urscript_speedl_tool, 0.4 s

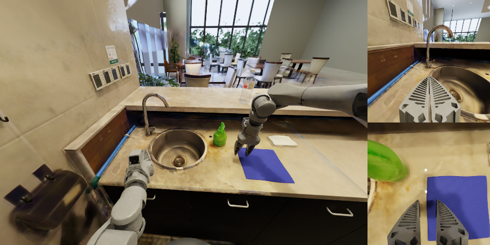R 338 555 528, 1 99 12, 99 0 -12, 53. L -200 464 452, -19 29 94, 98 0 19, 0. Base. Camera 591, 0 54 84, 100 0 0

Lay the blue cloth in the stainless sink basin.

speedl(in_tool([-0.003, 0.001, 0.008, 0.00, 0.00, 0.01]), a=5) # right
rq_move(141) # right
speedl(in_tool([0.000, 0.000, 0.000, 0.00, 0.00, 0.00]), a=5) # left
rq_move(255) # left
set_base([0.000, 0.000, 0.000])
